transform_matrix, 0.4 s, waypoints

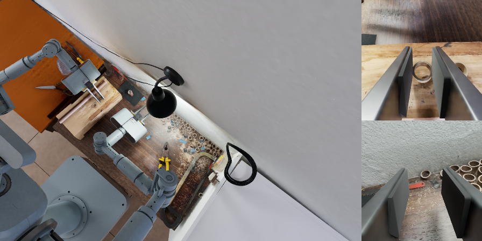R 556 -45 80, 88 0 -48, -9 -98 -15, 33. L 450 163 105, -12 -74 -66, -99 9 8, 18. Camera 395 -368 1382, 17 12 -98, 64 -77 2
right matrix: 0.471 -0.088 0.878 0.556 -0.177 -0.984 -0.004 -0.045 0.864 -0.153 -0.480 0.080; gripper: 0.033
left matrix: 0.002 -0.993 -0.120 0.450 -0.665 0.088 -0.742 0.163 0.747 0.081 -0.660 0.105; gripper: 0.018

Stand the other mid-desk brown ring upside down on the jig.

right matrix: 0.365 -0.085 0.927 0.566 -0.094 -0.994 -0.054 -0.043 0.926 -0.068 -0.371 0.073
left matrix: 0.001 -0.993 -0.120 0.449 -0.666 0.089 -0.741 0.162 0.746 0.080 -0.661 0.101; gripper: 0.033
